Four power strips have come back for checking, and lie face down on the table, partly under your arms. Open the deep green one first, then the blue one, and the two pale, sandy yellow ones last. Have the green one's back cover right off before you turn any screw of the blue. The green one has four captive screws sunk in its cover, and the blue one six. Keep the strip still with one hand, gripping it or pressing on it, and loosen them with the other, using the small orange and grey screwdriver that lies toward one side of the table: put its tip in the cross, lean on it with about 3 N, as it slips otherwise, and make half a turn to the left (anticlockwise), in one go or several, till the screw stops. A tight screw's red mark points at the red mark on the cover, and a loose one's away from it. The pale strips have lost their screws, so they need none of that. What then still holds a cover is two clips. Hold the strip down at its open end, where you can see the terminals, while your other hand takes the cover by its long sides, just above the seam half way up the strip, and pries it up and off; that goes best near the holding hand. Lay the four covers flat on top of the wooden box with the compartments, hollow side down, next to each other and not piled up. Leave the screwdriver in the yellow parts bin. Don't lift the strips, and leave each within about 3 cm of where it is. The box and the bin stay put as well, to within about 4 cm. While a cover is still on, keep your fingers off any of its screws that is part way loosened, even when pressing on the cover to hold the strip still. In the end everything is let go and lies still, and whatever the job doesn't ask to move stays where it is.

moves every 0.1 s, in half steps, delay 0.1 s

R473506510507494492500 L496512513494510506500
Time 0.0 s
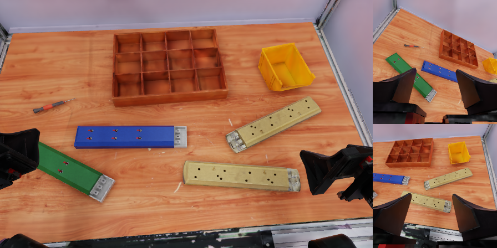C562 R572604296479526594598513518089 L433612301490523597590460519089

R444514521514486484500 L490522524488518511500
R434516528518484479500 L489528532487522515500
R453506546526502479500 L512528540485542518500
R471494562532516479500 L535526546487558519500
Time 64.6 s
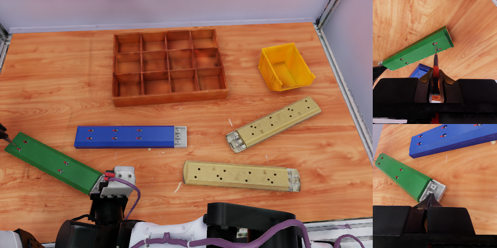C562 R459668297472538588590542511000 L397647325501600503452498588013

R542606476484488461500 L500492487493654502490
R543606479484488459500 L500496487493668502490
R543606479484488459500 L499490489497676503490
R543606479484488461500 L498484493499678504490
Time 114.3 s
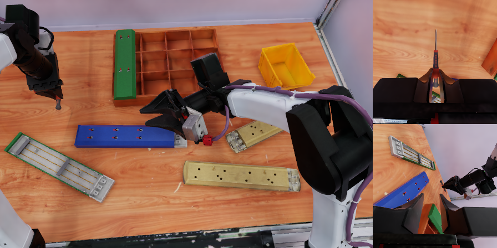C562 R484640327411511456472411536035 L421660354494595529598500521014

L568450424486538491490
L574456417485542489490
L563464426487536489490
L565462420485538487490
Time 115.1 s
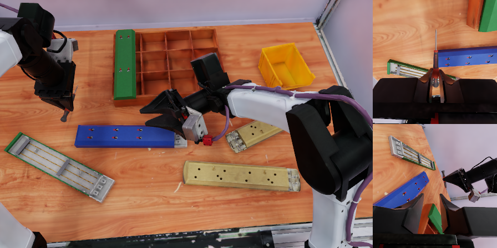C562 R484640327411511456472411536035 L435651338507598518599495490014

L557464424485536487490
R473496512 L560464423485536487490
R447494527 L556464422485534487490
R426490539 L558464422485536487490
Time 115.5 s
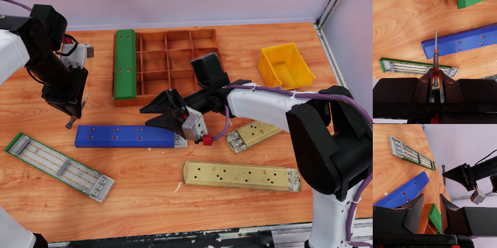C562 R484639328411510456472411537035 L442648331512599510597490476014

R406494547 L547466436489528488490
R401502543 L532472449493520489490
R408506541 L516478463497510491490
R416510525 L511480472499508491490
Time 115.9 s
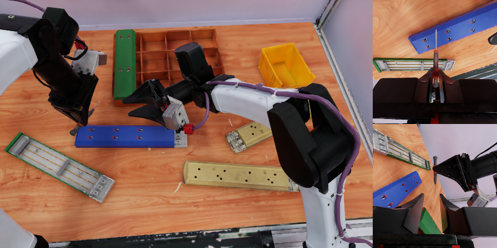C562 R470637334411510455472411535035 L446646326515599505594487467014

R425512511 L511480474498506493490
R433514499 L511480474498506493490
R448512499 L510484476498504493490
R455510502 L508490482497504495490
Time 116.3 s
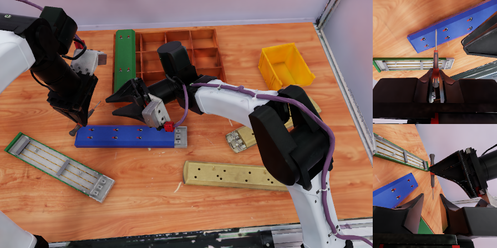C562 R462637332412511454471411536035 L447643324518598505593485465014

R462510506 L504498489
R462510506 L503504497
R461512502 L500506500
R462512500 L499504502
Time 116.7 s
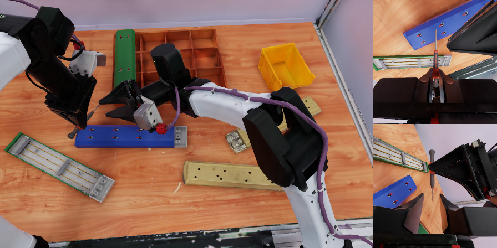C562 R459638331411511455471412537035 L447643322519598504592484465014

R464510501 L499504504
R465510503 L501504504
R467510504 L499504504
R473510506 L501504504
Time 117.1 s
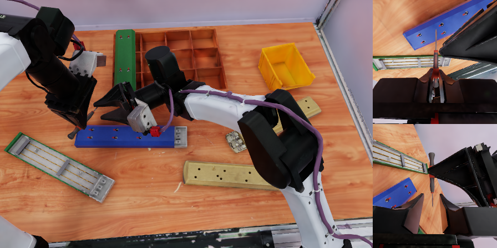C562 R456638330411511455471412537035 L447643322519598504592484465014

R477510507 L499504502
R480508508 L499504502
R482510509 L499504502
R482510509 L499504502
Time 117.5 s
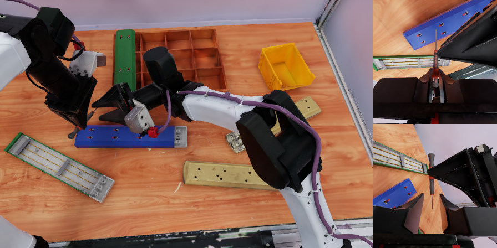C562 R456638330411511455471412537035 L447643322519598503592484465014

R482510509
R485508508
R491504503
R495498503
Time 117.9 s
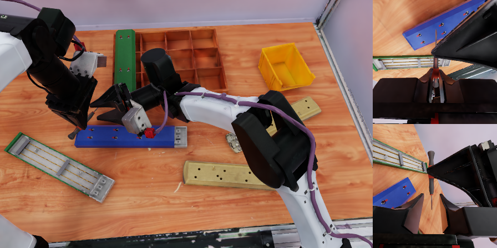C562 R454640331411511456471411536035 L447643322519598503592483465014

R499496502
R499496502
hold
hold
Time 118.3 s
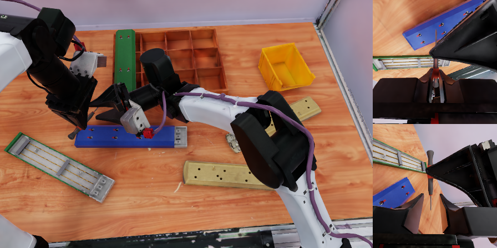C562 R453639331410511457472411536035 L447643322519598503592483465014

hold
R500502494
R499502489500498500500
R494502487
R490504486
R489506488
R489506490
R490506492
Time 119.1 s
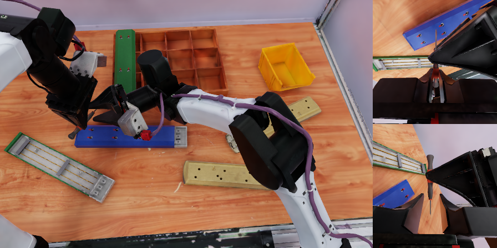C562 R452639329411511456472411535035 L447643322519598503592484465014

R492506497
R496504499
R498504499
hold
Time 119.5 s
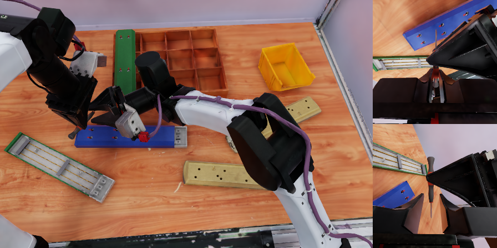C562 R451639329411511456472411535035 L447643322519598503592484465014

hold
R500504500
R500504500
R500504500
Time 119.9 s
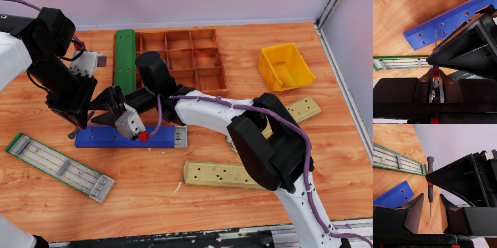C562 R451639329411511456472411535035 L447643322519598503592484465014

hold
hold
hold
hold
R500500500500500500464
